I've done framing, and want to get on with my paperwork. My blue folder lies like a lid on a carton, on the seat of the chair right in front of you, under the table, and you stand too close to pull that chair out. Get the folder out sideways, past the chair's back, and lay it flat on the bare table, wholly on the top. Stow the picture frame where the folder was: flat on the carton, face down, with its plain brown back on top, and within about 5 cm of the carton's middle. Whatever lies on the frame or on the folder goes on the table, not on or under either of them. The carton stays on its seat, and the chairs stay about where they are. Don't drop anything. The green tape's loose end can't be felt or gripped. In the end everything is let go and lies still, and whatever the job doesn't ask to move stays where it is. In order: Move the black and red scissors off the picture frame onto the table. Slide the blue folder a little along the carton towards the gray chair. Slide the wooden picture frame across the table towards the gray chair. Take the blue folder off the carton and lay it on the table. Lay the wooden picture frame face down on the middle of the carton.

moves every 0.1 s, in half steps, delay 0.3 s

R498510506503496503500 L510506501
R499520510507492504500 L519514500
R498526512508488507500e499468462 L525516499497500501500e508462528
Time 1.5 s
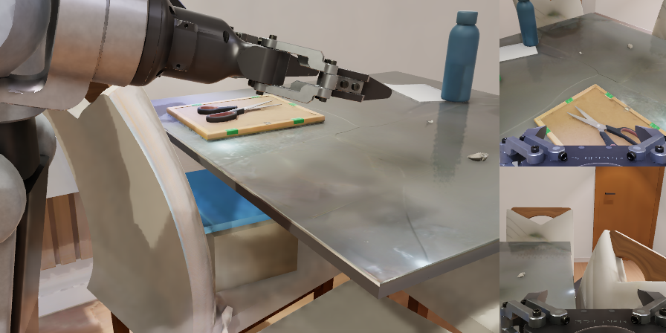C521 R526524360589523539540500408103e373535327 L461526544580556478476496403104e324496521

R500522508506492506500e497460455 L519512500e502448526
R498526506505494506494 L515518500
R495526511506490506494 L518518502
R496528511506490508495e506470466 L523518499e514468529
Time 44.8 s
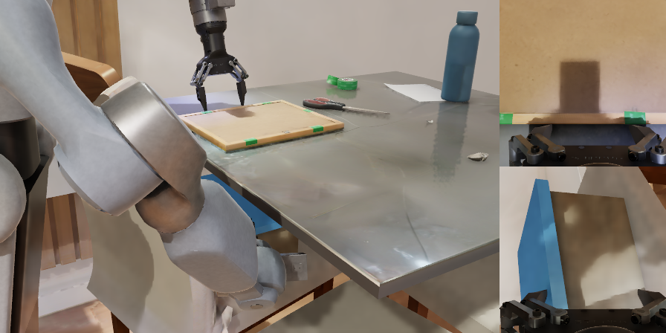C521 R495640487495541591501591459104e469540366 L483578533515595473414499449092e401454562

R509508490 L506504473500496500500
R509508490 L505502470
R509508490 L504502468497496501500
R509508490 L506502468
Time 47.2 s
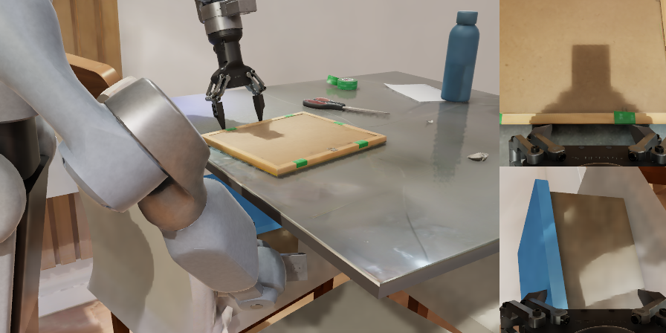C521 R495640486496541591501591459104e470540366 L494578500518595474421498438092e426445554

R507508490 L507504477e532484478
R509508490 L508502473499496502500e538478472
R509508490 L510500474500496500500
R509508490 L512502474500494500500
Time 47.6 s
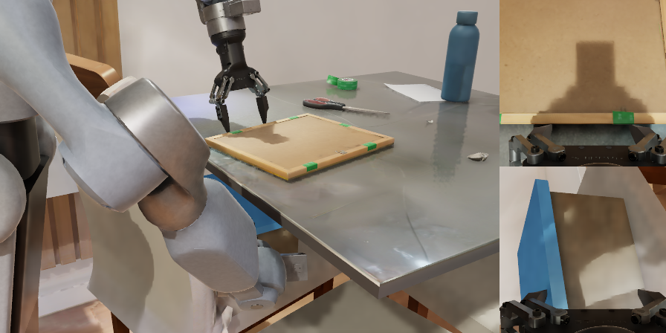C521 R495640486496541591501591459104e470540366 L496578495519595475423498436092e431443551

R507508490 L505504476
R507508490 L507502479e530486476
R509508490 L509502478500496500500e534482471
R509508490 L513500477502494501500
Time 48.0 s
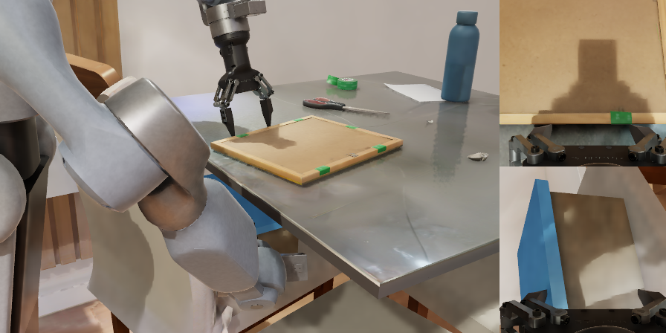C521 R495640486496541591501591459104e470540366 L499578490520595475425498434092e437440547

R507508490 L512502476
R507506490 L510504474500496500500
R507508490 L510504482
R509508490 L510502480500496500500e524490476
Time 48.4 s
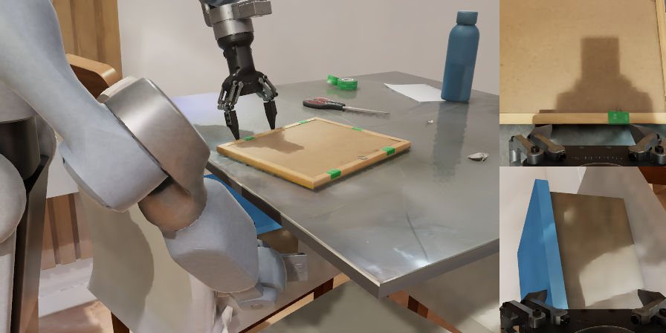C521 R495640486496541591501591459104e470540366 L501578484520595476427498432092e442438543

R509508490 L513502477500494500500e530488470
R507508490 L517500478502494501500
R507508490 L517500478
R509508490 L515502478500496500500
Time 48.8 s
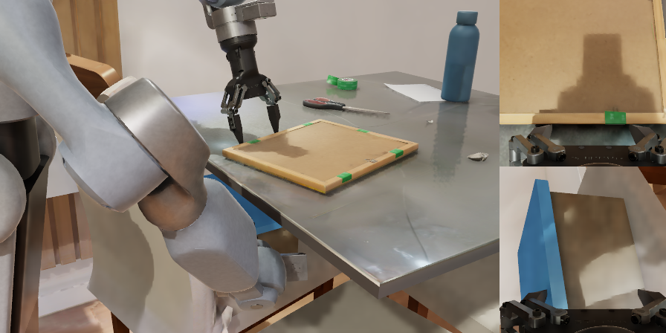C521 R495640486496541591501591459104e470540366 L503578479521595476429498430092e447438539

R509508490 L512502483
R507508490 L512504483500494500500e522496477
R507508490 L517502480500494500500e525494472
R507508490 L517502478502494501500
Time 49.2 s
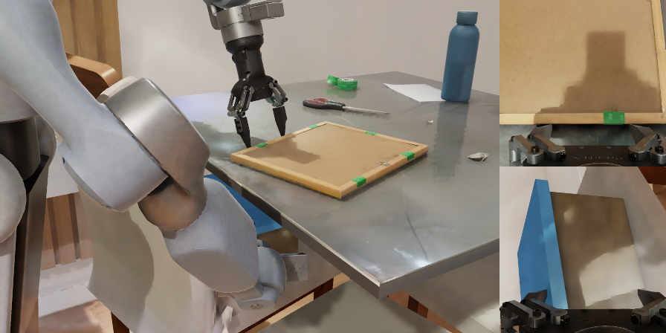C521 R495640486496541591501591459104e470540366 L505578475521595477431498428092e451437535

R507508490 L519502479501494498500
R507508490 L518502476500494500500
R507508490 L514502481
R507498490 L516500482500496500500
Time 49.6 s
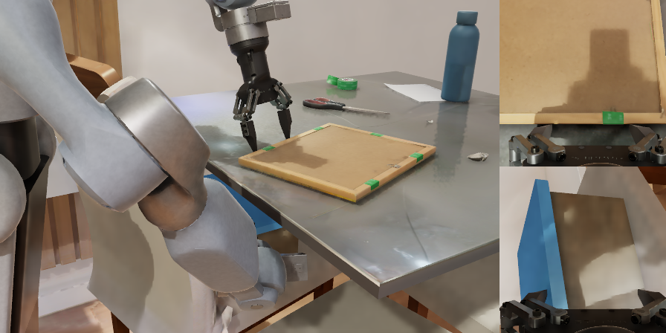C521 R495640486496541591501591459104e470540366 L509578470523595478434498425092e455437531

R507490490 L516502482502494501500
R505484491500500500500 L517502478502494501500e522496469
R506478495504500499500 L518502476501494498500e522496469
R506478500 L517502484
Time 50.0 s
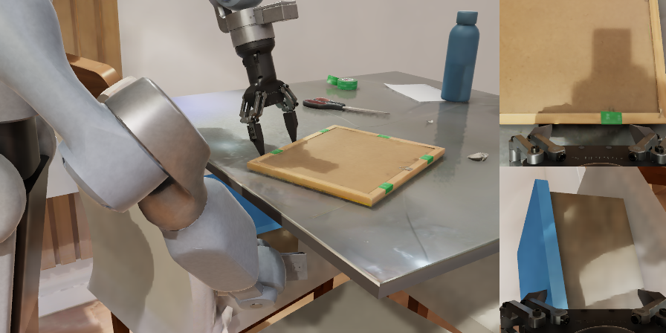C521 R495640486496542590501591458104e470539365 L511578465523595479437498423092e458438527

R503474503511500499481 L515502484500496500500
R498472506516500501481 L519502481500494500500
R496480501518498502486 L519500479
R494486500516498503500 L515502484500496500500
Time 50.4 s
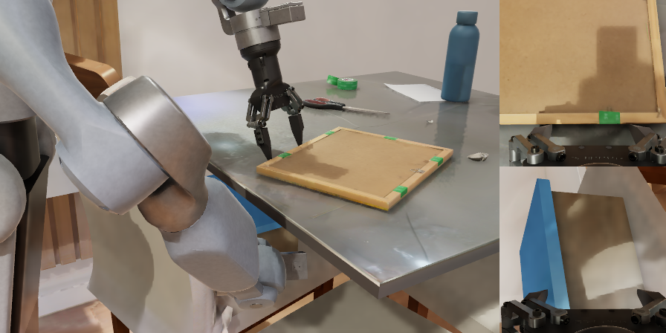C521 R494637485495539592501592461098e470539363 L514578460524595479439498421092e462437523

R495486503514500502479 L503492497
R495484503515498500479 L491484510e490480499
R492482506516498501484 L485478516e482472503
R494484506516498501495 L483478516
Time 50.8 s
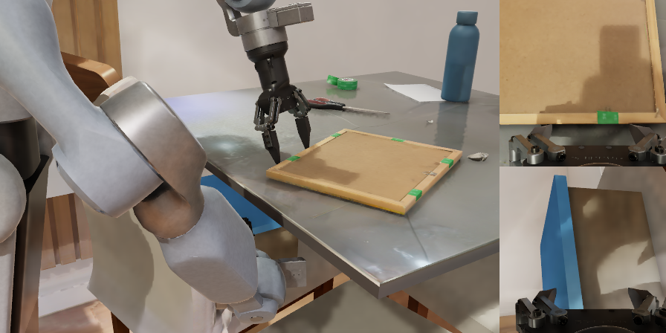C521 R493634485493529596500596471079e468540365 L516578457524595480441498420092e463437520

R495490503512498502500 L486484512
R499492504508500500486 L486488517
R503490503506500500486 L486490525
R499490504506500500490 L487488529500500500500
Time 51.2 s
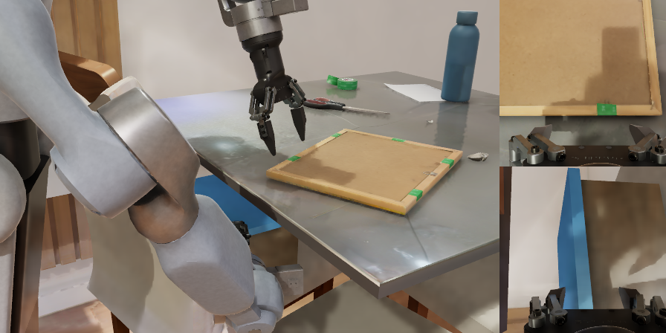C521 R490631486490519598500598481064e466542369 L514573459525595480441498420092e460433521

R498490506508500500500 L487488529
R498490506508500500500 L485490529500502500500
R499492504506500502500 L485490527
R501490503506500502500 L485490527500500500500e478482510
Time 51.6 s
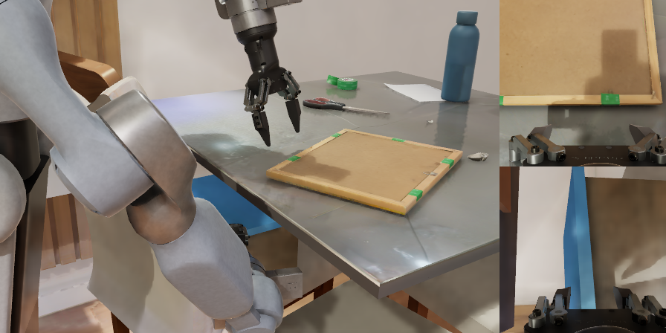C521 R489630486490514598500599486050e465543372 L512571463525595479440498420092e456431525

R501492503 L490492520e485484502
R501494504504500499460 L491494522501500498500
R503494503503500499460 L488494526
R503496503500500500460 L487494529498502499500
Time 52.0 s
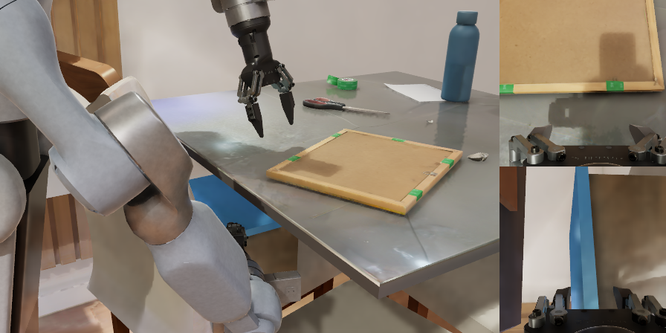C521 R489629487490511599499599488050e464544374 L509569468525595479439499420092e452429528

R503494503500500500478 L487494527
R504498499500502500482 L489494530
R504498499500502500482 L487494527499500497500
R504498499500500500482 L487494529
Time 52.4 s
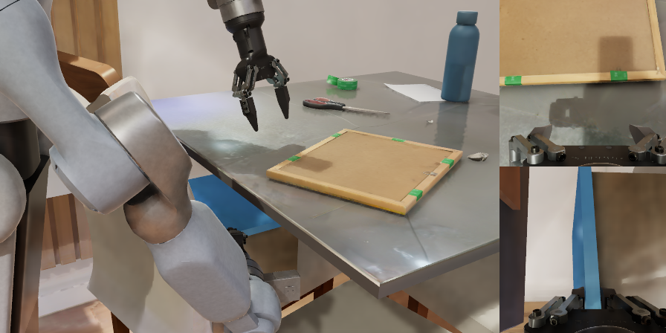C521 R488628487489510599499599489019e464545375 L507567473526594478438499422092e448427530

R504500499 L488496524500502500500
R504500499 L491494522
L489494528
L486494531498500499500
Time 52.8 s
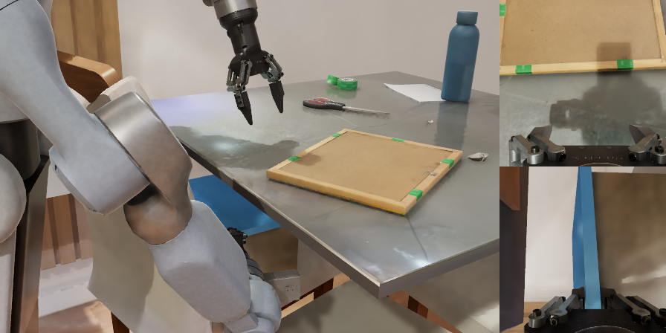C521 R489628487489510599499599489019e464544375 L505566478527594477437499422092e443426534

L487492529
L487492527
L487492527499500497500
L487494529
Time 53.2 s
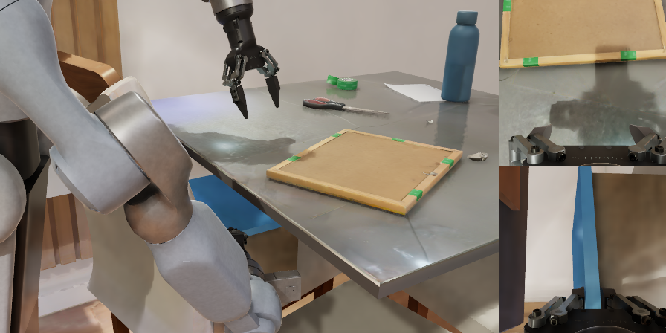C521 R489628487489510599499599489019e464544375 L503564484527593477436499423092e437425537

L488496524
L491494522500502500500
L488494526
L489492528498500499500
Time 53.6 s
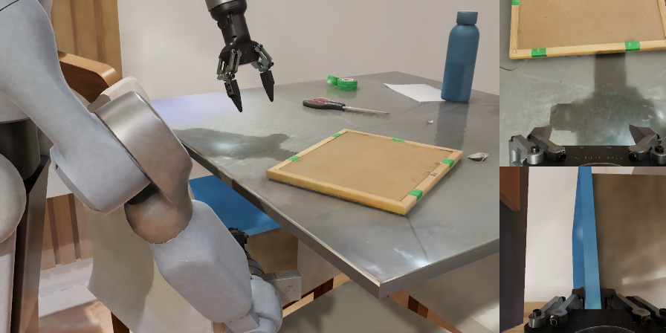C521 R489629487489510599499599489019e464544375 L501563488528593476436500423092e432425540

L487492527
L487492527499500497500
L489490528
L487492527
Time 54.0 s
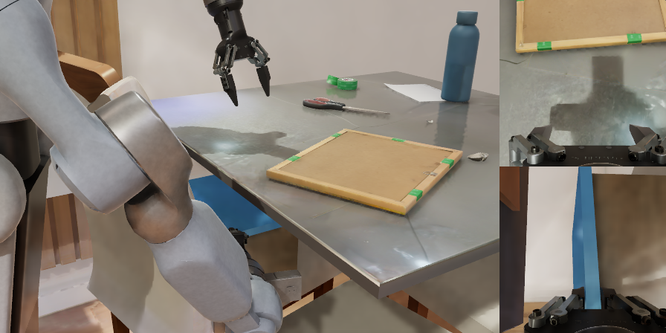C521 R489629487489510599499599489019e464544375 L498561493528593475434499424092e427424542

L491494522498500499500
L491494522
L492492527496498499500
L493490529
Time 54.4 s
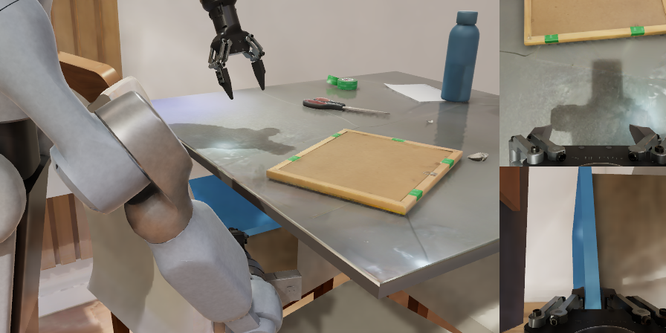C521 R489628487489510599499599489019e464544375 L496560498528592474434500425092e421423544

L492490531499498497500
L493488529
L491490529496500499500e464508514
L491490529e464510514
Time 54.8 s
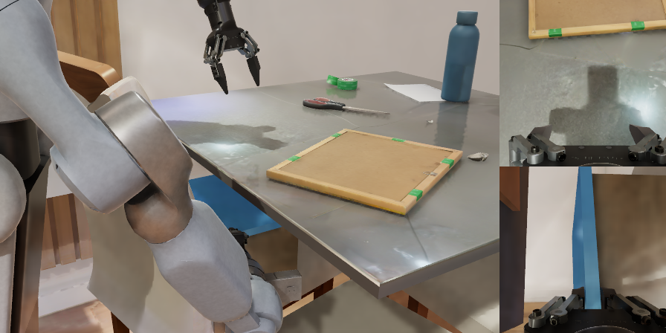C521 R489628487489510599499599489019e464544375 L494558503529592473434499425092e416423546

L496492528
L494492525499498497500
L492492527
L489490528497498497500
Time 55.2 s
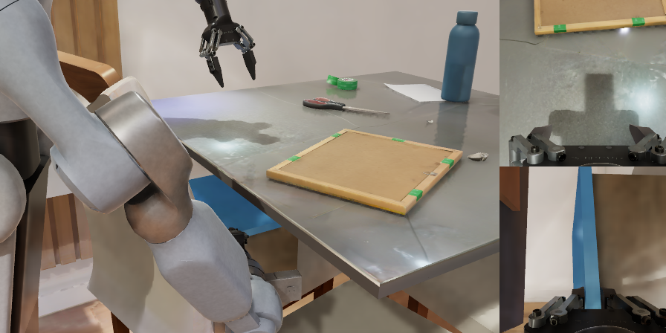C521 R489628487489510599499599489019e464544375 L492556508530591471433498426092e409424547

L491488529
L491490531497498497500
L491488529
L491490531496498499500
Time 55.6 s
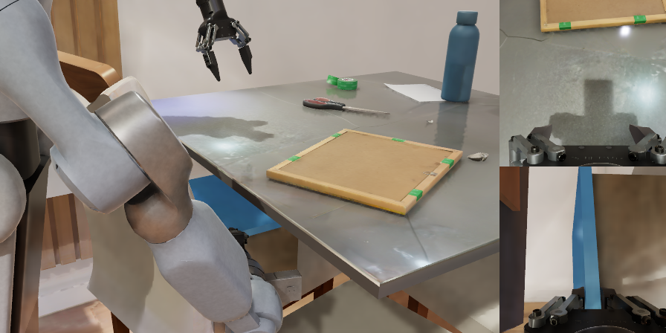C521 R489628487489510599499599489019e464544375 L489554512531590470433498426092e404423548

L495492524
L492492525497498497500
L488488524
L487488527497498497500
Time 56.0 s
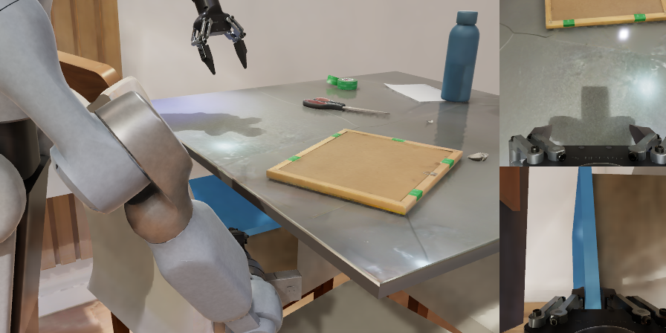C521 R489628487489510599499599489019e464544375 L487552517532589468433497426092e400422548

L489488528497498495500e468502501
L487488529497498495500e468502501
L488488526495498496500
L487488527
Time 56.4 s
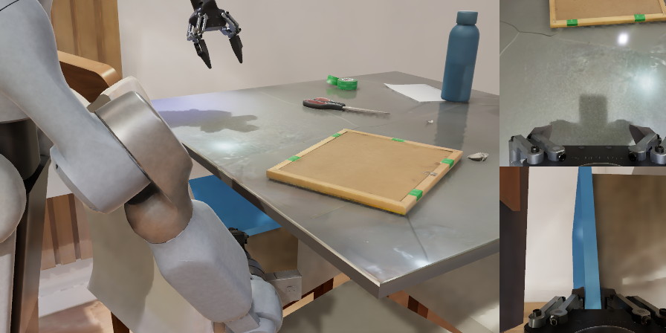C521 R489628487489510599499599489019e464544375 L485549521534588466433497426092e395422547

L490492524499498497500
R500494500 L488490524499498496500
R500490500503500499490 L487488523497496495500
R500488500 L483486526497496497500
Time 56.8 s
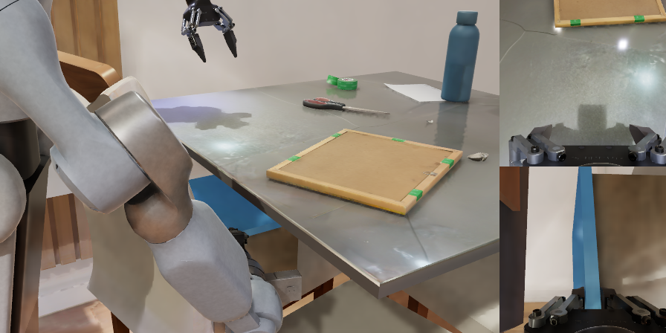C521 R489628487489510599499599489019e464544375 L482547525536586464433497426092e390421547

R499486502504500501490 L484488524497498497500
R499486502 L485486527497498495500
R499484502504502501490 L483488526497498495500
R502484501 L483488526497496495500
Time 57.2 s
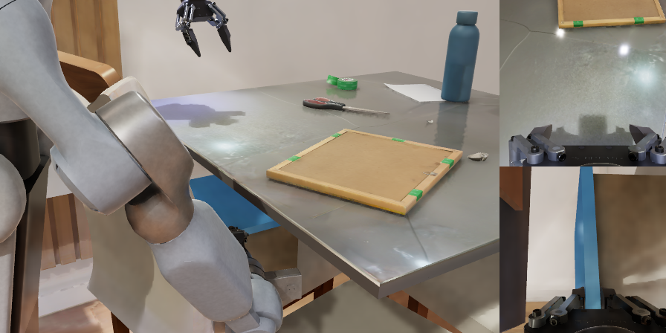C521 R489627487489510599499600490018e465544374 L479545529539584462434497425092e386420545

R502486501504500499490e507494498 L487490523
R502486501e508494502 L487488521497498497500
R499488502 L485486522497498495500
R499486502504500501490 L483486526497496495500
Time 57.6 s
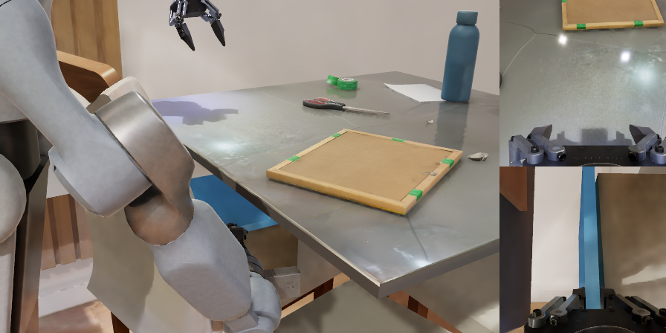C521 R489625487490507599498600492017e465543372 L475542533542582461435497424092e383419544

R499486502 L483486522497496497500
R499486502 L485488521497496497500
R497484503504500499490 L487490521499496496500
R501482504 L488490519499498496500
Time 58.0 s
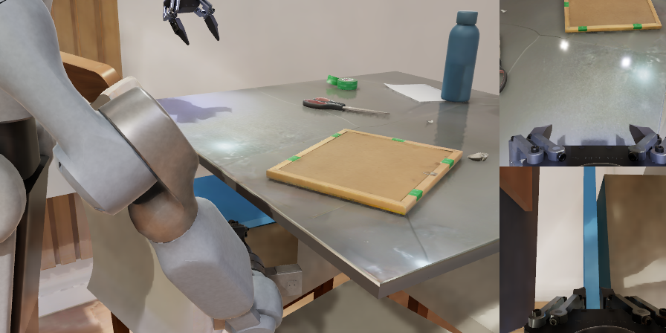C521 R489623486489507599499600493016e466543371 L472539536545579459436497424092e380418542

R501482504 L489492515
R503482505506500502490 L491492516499498497500
R502482507 L492494512
R502482507 L492494512499496497500
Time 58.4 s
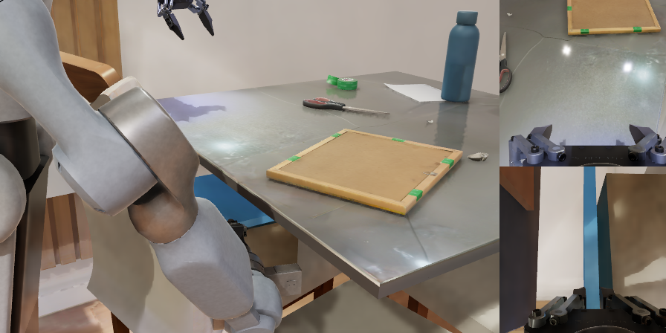C521 R489623486489507599499600493016e467542370 L470538539547578458436498423092e377417541

R500482508 L493494510
R503480505506502500490 L492496512
R505480506506502500490 L495494511499498497500
R503480505506502500490 L495494511
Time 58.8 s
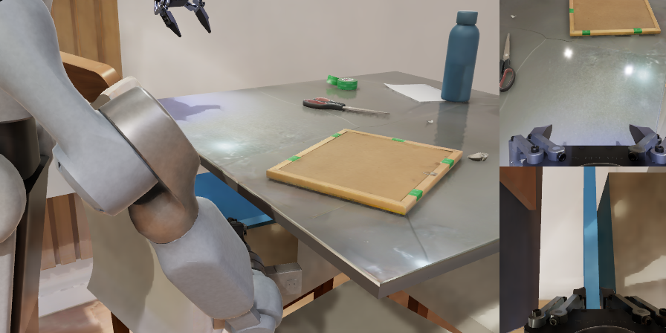C521 R488622486489506599498600494016e467542370 L468537540549577458437498423092e376417540

R501480504 L495496511
R501480504 L495496511499498497500
R502482507 L495494511
R504480508506500500490 L495496511
